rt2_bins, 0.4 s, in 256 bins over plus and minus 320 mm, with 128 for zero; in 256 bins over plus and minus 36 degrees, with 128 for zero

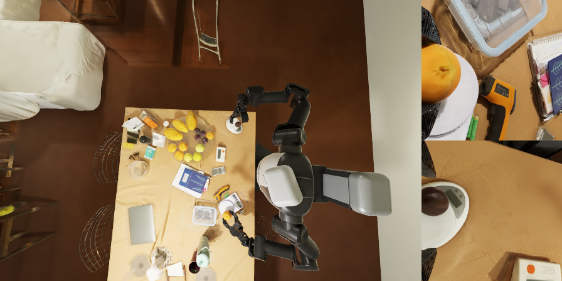R 199 -383 144, -7 40 -91, 99 17 0, 84. L 261 356 70, 49 -41 -77, -64 -77 0, 64. Camera 413 -121 1294, 0 -10 -100, -100 -4 0

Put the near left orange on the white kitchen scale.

0 128 128 128 128 128 128 21 130 126 122 128 128 128 87
